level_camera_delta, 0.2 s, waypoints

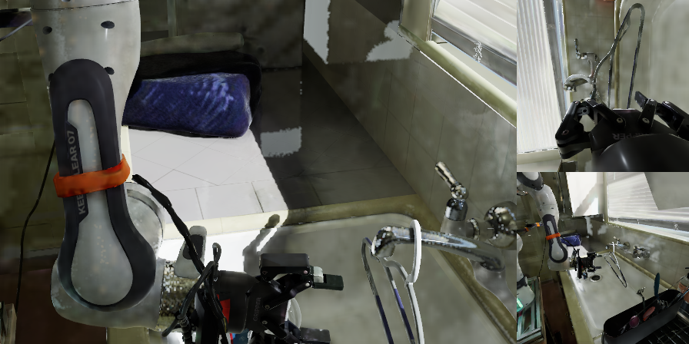R 98 559 607, 99 12 -1, -12 99 1, 87. Camera 637, 0 51 86, 100 0 0

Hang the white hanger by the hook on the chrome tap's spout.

R491493499499502500499
